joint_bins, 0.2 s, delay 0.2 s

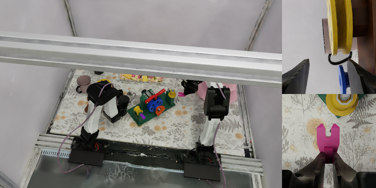R joints 6 100 88 -73 -37 -82, 320 -191 164, 0 61 -79, 100 -1 0, 10. L joints -38 112 21 71 -67 72, 323 275 86, 86 50 -9, -9 -3 -100, 46. Camera -585 -59 1262, 62 8 -78, 13 -99 0

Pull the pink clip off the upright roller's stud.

125 120 101 138 129 115 0 128 109 130 115 128 128 136
